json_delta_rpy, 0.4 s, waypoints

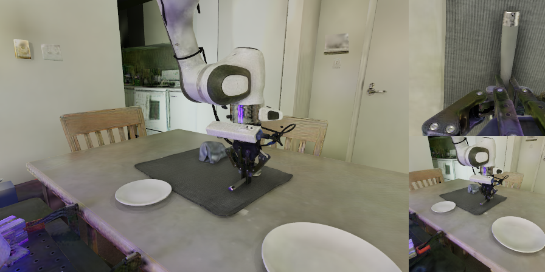R 573 -118 18, 5 -1 -100, 1 100 -1, 10. Camera 30 -423 296, 74 63 -24, 65 -76 0

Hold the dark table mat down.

{"arm": {"position": {"x": 3.9, "y": 0.8, "z": -3.9}, "rotation": {"roll": 0.6, "pitch": 0.0, "yaw": 0.1}, "grip": 0.29}}
